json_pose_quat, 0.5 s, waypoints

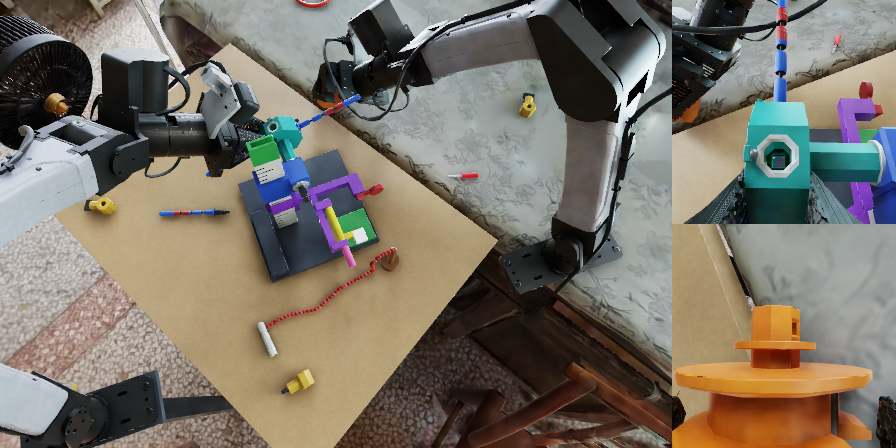R 432 -143 41, 47 45 -76, 4 -87 -49, 94. L 288 15 180, 5 -86 -51, -100 -5 -1, 26. Camera -83 15 709, 36 -10 -93, -32 -95 -2
{"right": {"position": [0.432, -0.143, 0.041], "rotation": [0.252, -0.936, 0.046, -0.240], "gripper": 0.094}, "left": {"position": [0.288, 0.015, 0.180], "rotation": [0.338, 0.629, -0.599, 0.362], "gripper": 0.026}}

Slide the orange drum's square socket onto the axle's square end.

{"right": {"position": [0.433, -0.142, 0.042], "rotation": [0.252, -0.936, 0.046, -0.242], "gripper": 0.088}, "left": {"rotation": [0.338, 0.628, -0.600, 0.362], "gripper": 0.022}}
